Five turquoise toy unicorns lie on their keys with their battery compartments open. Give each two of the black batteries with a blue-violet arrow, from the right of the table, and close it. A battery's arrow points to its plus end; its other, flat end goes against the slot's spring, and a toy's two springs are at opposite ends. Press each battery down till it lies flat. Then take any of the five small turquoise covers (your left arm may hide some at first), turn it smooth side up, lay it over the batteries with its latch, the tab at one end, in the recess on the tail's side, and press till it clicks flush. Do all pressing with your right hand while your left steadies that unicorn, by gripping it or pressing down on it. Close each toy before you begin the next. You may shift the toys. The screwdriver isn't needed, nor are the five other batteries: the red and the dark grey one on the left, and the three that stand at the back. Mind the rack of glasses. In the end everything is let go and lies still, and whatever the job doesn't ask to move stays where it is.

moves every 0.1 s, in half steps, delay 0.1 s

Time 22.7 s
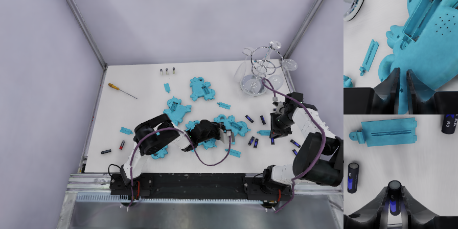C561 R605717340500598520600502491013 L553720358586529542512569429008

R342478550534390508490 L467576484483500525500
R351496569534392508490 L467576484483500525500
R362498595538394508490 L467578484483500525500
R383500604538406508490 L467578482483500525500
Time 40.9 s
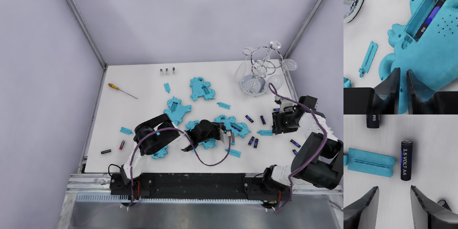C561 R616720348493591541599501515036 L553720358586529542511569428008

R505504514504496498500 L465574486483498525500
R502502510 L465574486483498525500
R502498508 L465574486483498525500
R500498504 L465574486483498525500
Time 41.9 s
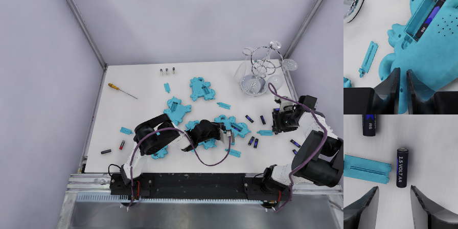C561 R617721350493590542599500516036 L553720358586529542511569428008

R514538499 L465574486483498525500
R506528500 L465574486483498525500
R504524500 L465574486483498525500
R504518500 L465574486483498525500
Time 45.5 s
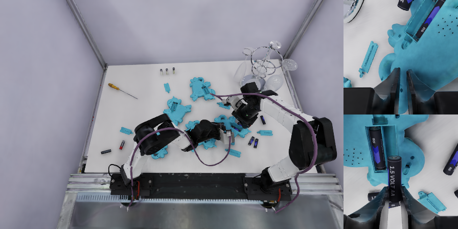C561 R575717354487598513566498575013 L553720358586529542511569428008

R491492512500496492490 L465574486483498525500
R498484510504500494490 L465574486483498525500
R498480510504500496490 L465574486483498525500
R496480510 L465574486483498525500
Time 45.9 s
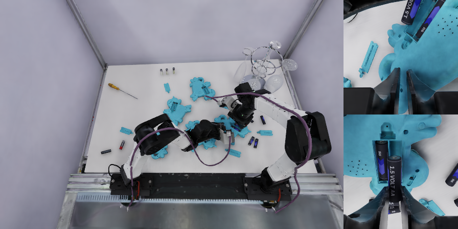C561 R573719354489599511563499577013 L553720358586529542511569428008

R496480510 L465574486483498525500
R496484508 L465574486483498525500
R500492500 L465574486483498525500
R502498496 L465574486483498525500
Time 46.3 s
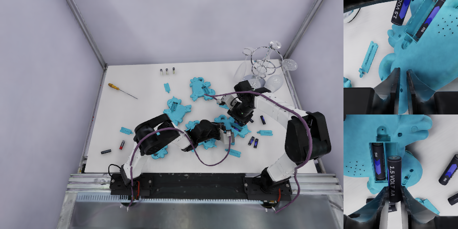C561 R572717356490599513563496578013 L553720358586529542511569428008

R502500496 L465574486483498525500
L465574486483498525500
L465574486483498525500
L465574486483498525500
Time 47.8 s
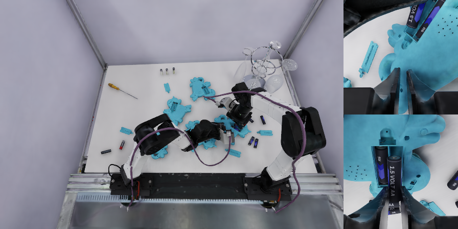C561 R573721355493600506563500577013 L553720358586529541511569428008

R500508500 L465574486483498525500
R500508500 L465574486483498525500
R500508500 L465574486483498525500
R500506500 L465574486483498525500
R500504500 L465574486483498525500
R500504498 L465574486483498525500
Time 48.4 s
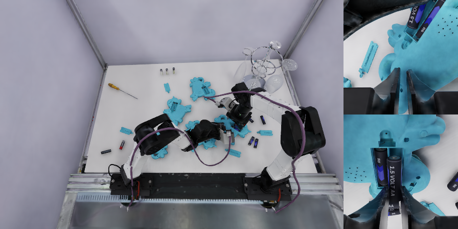C561 R573722355493600506563500577013 L553720358586529541511569428008

R500504498 L465574486483498525500
R502504496 L465574486483498525500
R502504494 L465574486483498525500
R502504494 L465574486483498525500
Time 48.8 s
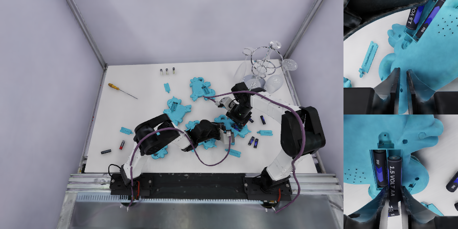C561 R573722355492599507563500577013 L553720358586529541511569428008

R502504494 L465574486483498525500
R502502496 L465574486483498525500
L465574486483498525500
L465574486483498525500
L465574486483498525500
R490500510504500504490 L465574486483498525500
R481500523508500510490 L465574486483498525500
R473498531513498513490 L465574486483498525500
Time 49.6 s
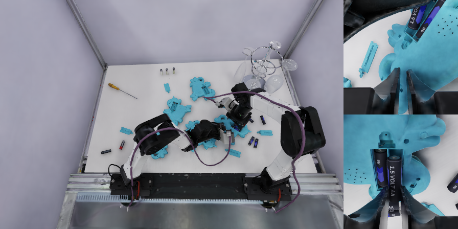C561 R573722355492599507563500577013 L553720358586529541511569428008

R468494538515498515490 L465574486483498525500
R472494535515498513490 L465574486483498525500
R476494533513498511490 L465574486483498525500
R483496523508498508514 L465574486483498525500
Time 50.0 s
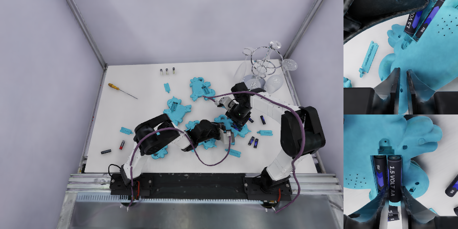C561 R571722356490599508563500578013 L553720358586529542512569428008

R491498514504500504509 L465574486483498525500
R492488510506500506507 L465574486483498525500
R496480504506500504500 L465574486483498525500
R496474502506500506500 L465574484483498525500
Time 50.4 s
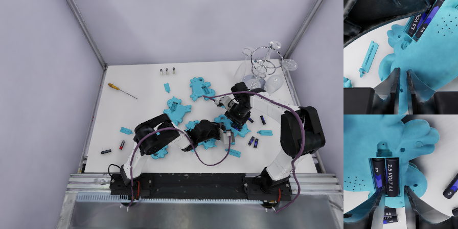C561 R571722357490599510563499578021 L553720358586529542512569428008

R494468502508500508500 L465574484483498525500
R494468502508500506500 L465574484483500525500
R494472500506500506500 L465574486483498525500
R496480498504500506500 L465574486483498525500
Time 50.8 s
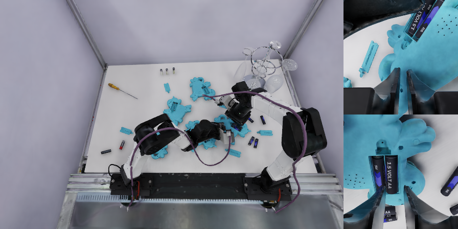C561 R571721358489599512563497577021 L553720358586529542512569428008

R496484498 L465574484483498525500
R496484498 L465574486483498525500
R496486496500500504486 L465574486483498525500
R496490496500500504486 L465574484483500525500
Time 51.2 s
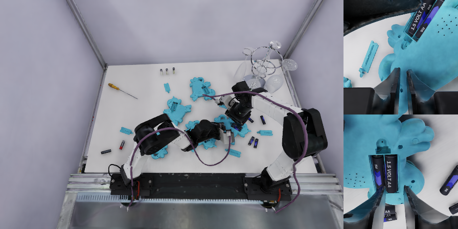C561 R571720358489599513563497577019 L553720358586529542512569428008

R498502494496500502491 L465574486483498525500
R500514492492500500500 L465574486483498525500
R502522490490500498500 L465574484483498525500
R501530488486500497500 L465574484483500525500
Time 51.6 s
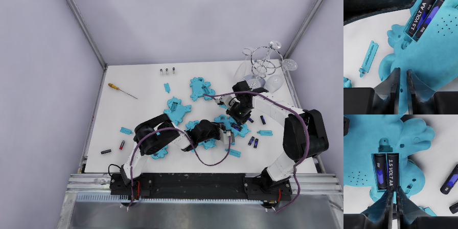C561 R570719358488598513563498578004 L553720358586529542512569428008

R500538492486500497500 L465574484483498525500
R496542496486500499500 L465574484483498525500
R496544492486500501500 L465576484483498525500
R496544490486500501500 L465574486483498525500
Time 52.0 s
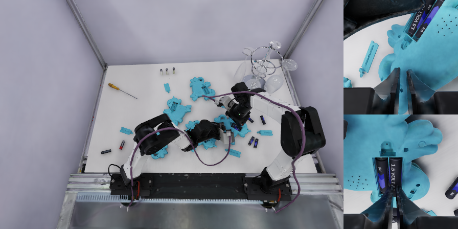C561 R571723357489599508563501578004 L553720358586529542512569428008

R495546486486500501500 L465574486483498525500
R497556480484498501500 L465574486483498525500
R497552480484498501500 L465574486483498525500
R497542482488500501500 L465576484483498525500
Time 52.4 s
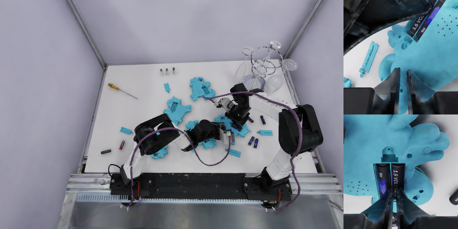C561 R571725356489599506563502578004 L553720358586528542512569429008

R497542482488500501500 L465576484483498525500
R497542482488500501500 L465576484483498525500
R497542482486500501500 L465576484483498525500
R497542482488500501500 L465576484483498525500
R497542482488500501500 L465576484483498525500
R497542484488500501500 L465574484483498525500
R500500492494500500500 L473544489487498519500
R502456500500500500500 L482514495493500512500
R506436496502510500500 L490484500496500504500
R510418498506518502500 L498454506502500498500
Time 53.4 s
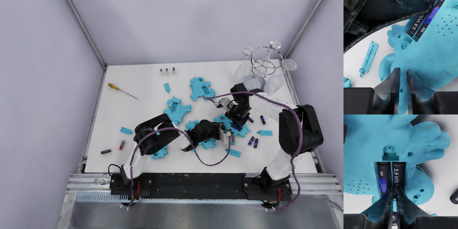C561 R571724355489599505563503578004 L553720358586529542511569428008

R534410492518546507500 L494448498496500504500
R559412481526570509500 L492440494492500510500
R592428461533590512540 L489436485485504519500
R611448443533600512540 L493432476481506523500
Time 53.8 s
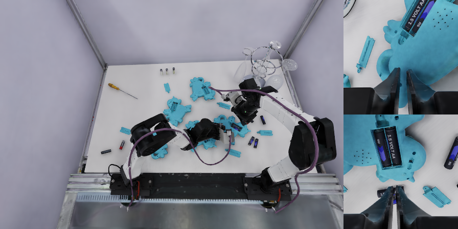C561 R575710353487597518577499564010 L551720357584537540506566426008

R619466436535600512540 L498424462477508527538
R619470444539600510515 L501424448471510531538
R614474456538592508511 L500430428468512538527
R606474463538584506500 L498440408462514544500
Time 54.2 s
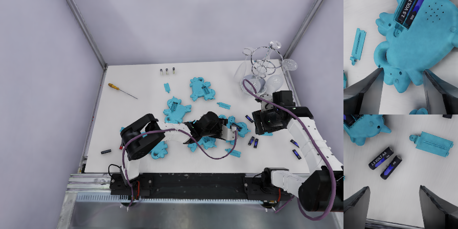C561 R593703340495591540598498518056 L550716354576556533494557418045

R589480476532566502500 L493454394458514550500
R573486480526552501500 L487462389457512556500
R544490498516530499500 L487484389455512560500
R523496511510514500500 L484514387453512568500
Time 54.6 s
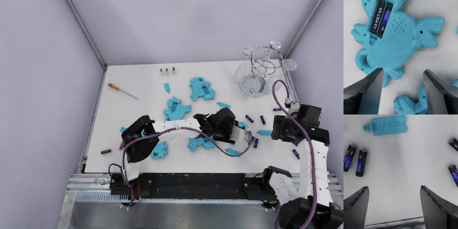C561 R607700332512584553598498481058 L553708341563576517478538410046

R509498518506504500500 L481544401455512568500
R507500520 L482552417459510566500
R507500520 L493540448468506548500
R507500520 L509524472477504529500
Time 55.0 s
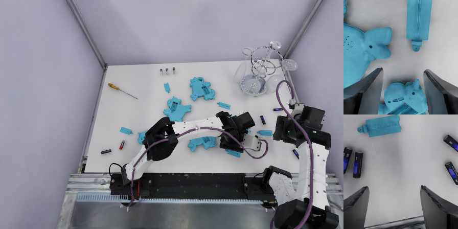C561 R608699332514583554597499478058 L555718330536593497465510407046

R507500518 L507518480487504515500
R505500512 L505514484492504504500
R502500506 L503500486
L508488490498502494500
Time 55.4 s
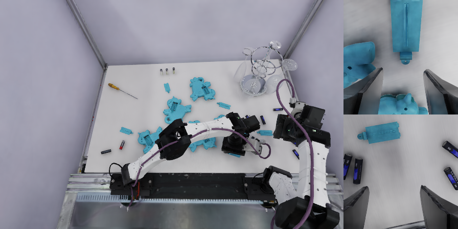C561 R609699334514582555597499477058 L555725328524597490464499407046

L510484490498502494500
L510484492498502492500
L510482492498502492500
L510482492498502492500
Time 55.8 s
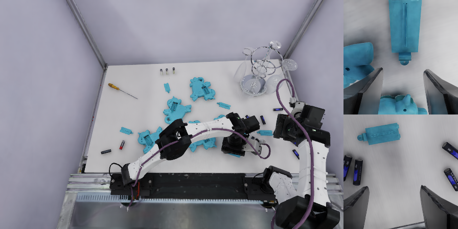C561 R609700334514582555597499477058 L554726327523597490465498406046

L512482493500502492500
L512480495500502492500
L510480498502502494500
L506482498
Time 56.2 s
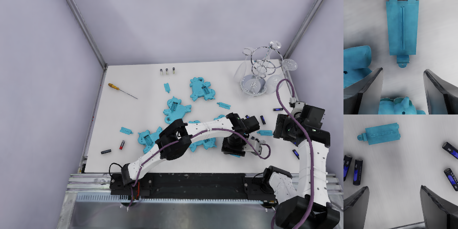C561 R609700334514582555597499477058 L555726327524596488464497407046

L506482498
L504482500
L504484502
L502488504
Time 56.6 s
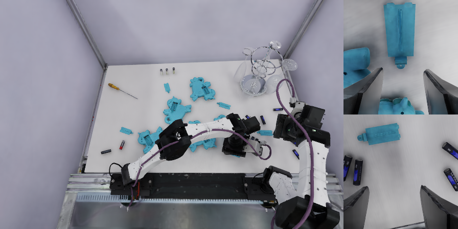C561 R609699334514582555597499477058 L555725326525596488464498407046

L500494504
hold
hold
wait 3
L506504500502500498482
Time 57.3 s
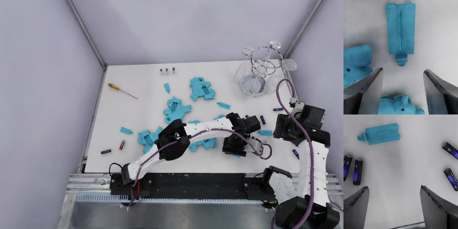C561 R609699334514582555597499477058 L556724326526596489464499407046

L512508499504500496482
L512516499502500496487
L508526498
L502532496
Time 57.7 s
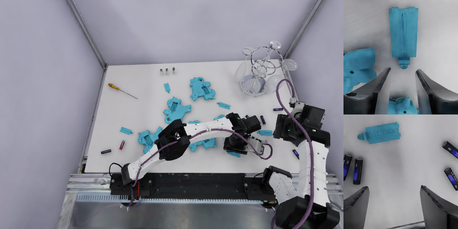C561 R609700334514582555597499477058 L557724326528595489463500407028

L500534496
L502528498
L502524498
L500522496
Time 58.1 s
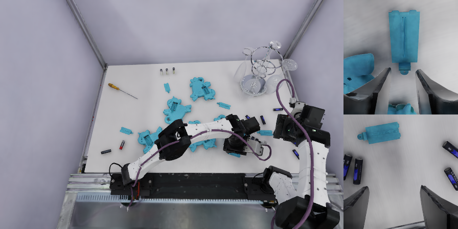C561 R609700334514582555597499477058 L557726326529595489463501407028

L498522496
L498520496
L498518496
L496518496
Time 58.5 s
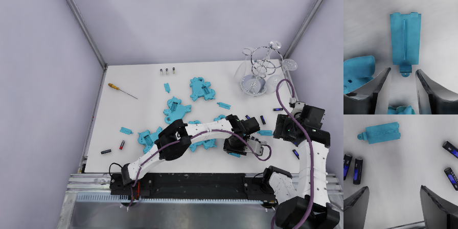C561 R609700334514582555597499477058 L558727327529595490463501407028

L496518496
L496516496
L498512498
L498510500
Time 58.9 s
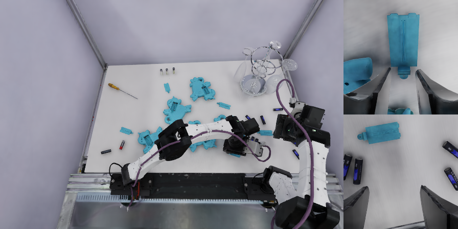C561 R609700334514582555597499477058 L557728326529595489463501407028

L498508500
L498508500
L498508500
L498508500
L498508500
L498506500
L498504500
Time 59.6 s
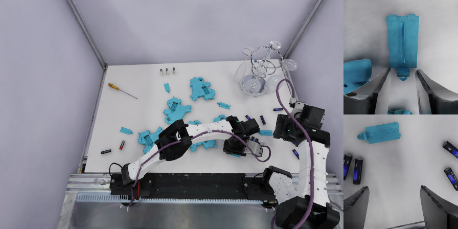C561 R609700334514582555597499477058 L557729326528595489463500407028

hold
hold
hold
L500498500500500500472
L500498500500500500472
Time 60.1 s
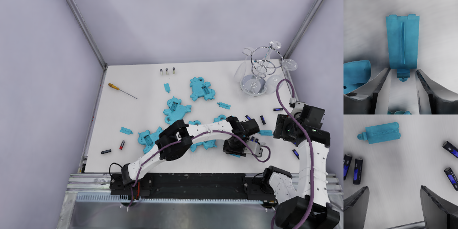C561 R609700334514582555597499477058 L557729326528595489463500407024

L500498500500500500482
L500498500500500500488
L500500500500500500488
L500498500500500500488
L500474498498496500490
L500448494496494500490
L512414495483470485490
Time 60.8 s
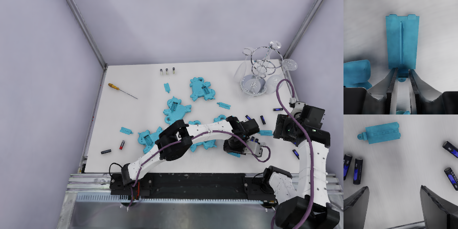C561 R609700334514582555597499477058 L557729326527596489464500407013

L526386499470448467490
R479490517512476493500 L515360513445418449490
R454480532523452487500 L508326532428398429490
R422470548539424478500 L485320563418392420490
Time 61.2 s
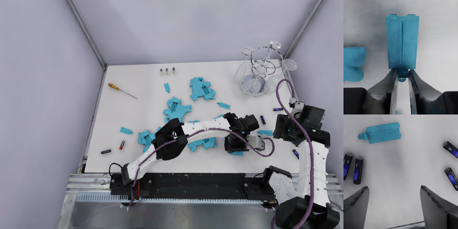C561 R608700334513582556598499480058 L556720324537592485487489401013

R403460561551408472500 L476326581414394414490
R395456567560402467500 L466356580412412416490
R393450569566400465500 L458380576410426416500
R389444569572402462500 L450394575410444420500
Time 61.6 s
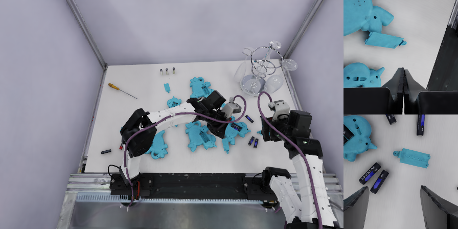C561 R593697340492568573597488522058 L546703337572568486532450420000

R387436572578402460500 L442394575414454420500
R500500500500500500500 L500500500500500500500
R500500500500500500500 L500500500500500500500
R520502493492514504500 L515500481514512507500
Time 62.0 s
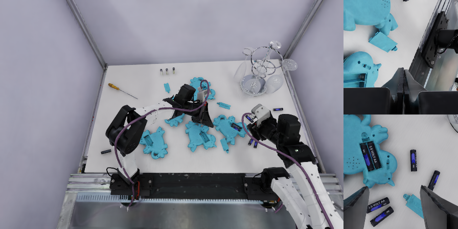C561 R582695344472555579582471550058 L538701347586549490539422451000

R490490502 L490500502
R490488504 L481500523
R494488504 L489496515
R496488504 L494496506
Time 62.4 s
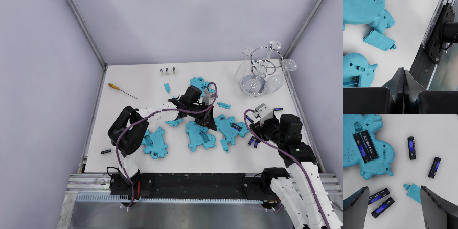C561 R583696343474557578584473547058 L539702344585552488539424448000

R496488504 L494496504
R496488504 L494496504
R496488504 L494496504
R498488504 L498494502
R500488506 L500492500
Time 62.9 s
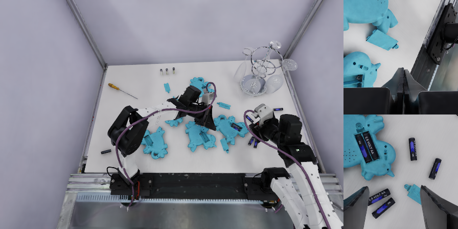C561 R583696343474557578584473548058 L538702345585552489540424448000

R500490506 L502492496
R500490506 L502492498
R500490506 L502492498
R500490506 L502494500
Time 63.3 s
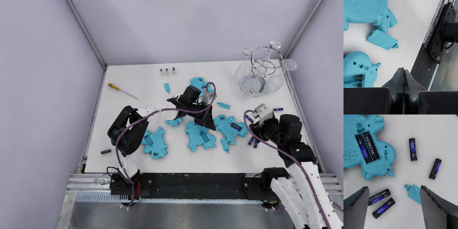C561 R583696343473557578584473548058 L538702345585552488539424448000

R500492504 L502494500
R500494504 L502494500
R502498502 L502494500
L502494500
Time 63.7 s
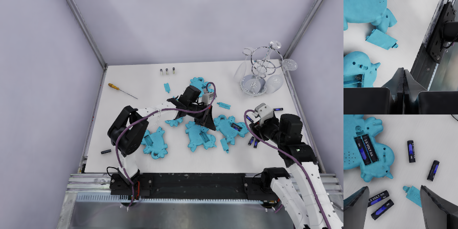C561 R583695344473556579584473548058 L538702345585551488539424448000

L502494500
L502494500
L500496500
hold
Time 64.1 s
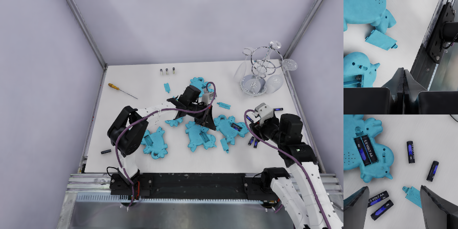C561 R583694344473556579584472548058 L538701345585551488538424447000

hold
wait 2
R471478517520476493500 L483506521500490508500
R442456535541452484500 L466512540501480516500
R410440548565428477500 L439516571503468526500
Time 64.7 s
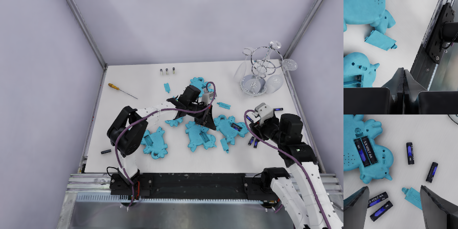C561 R582693345472553580582470549058 L538701345585551489539424447000

R386438550579414472500 L419520596506456536500
R380450544587410468500 L400522621510448544540
R378452540590412466500 L391516637512442547540
R380454534597416467500 L385510648514440549539
